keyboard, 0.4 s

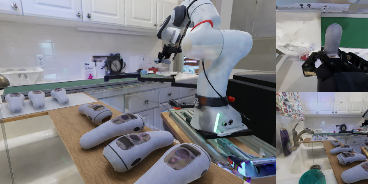R 218 64 1516, -27 86 43, -81 4 -59, 59. Camera 237, 0 22 97, 100 0 0

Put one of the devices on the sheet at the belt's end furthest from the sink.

> a1 w1 x40
